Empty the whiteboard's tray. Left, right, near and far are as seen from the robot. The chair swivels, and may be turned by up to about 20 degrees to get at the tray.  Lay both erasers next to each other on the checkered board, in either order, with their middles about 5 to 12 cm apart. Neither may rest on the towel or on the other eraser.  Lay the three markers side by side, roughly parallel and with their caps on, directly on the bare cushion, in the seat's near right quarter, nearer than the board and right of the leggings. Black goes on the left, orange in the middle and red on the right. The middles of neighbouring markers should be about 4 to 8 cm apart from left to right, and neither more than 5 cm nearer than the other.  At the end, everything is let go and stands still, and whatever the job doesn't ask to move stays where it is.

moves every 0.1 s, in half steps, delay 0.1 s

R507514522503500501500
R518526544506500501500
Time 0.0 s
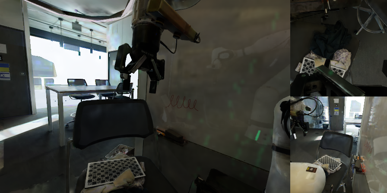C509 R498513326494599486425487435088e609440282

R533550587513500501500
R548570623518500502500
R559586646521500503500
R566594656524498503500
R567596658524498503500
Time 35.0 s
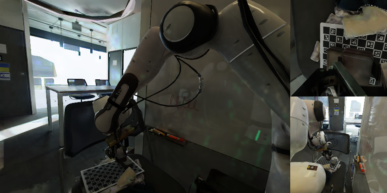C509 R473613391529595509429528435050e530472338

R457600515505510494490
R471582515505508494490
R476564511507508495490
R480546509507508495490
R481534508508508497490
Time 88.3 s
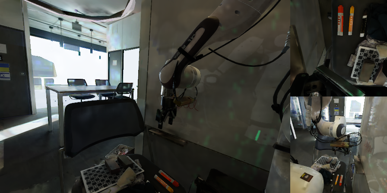C509 R531566396496600503429500429088e585435311

hold
hold
hold
hold
hold
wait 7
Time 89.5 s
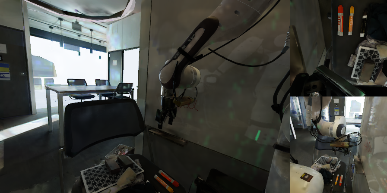C509 R531566396497600503429500430088e585435311

hold
hold
hold
hold
hold
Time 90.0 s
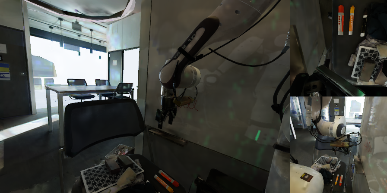C509 R531566396497600504429500430088e585435311

done
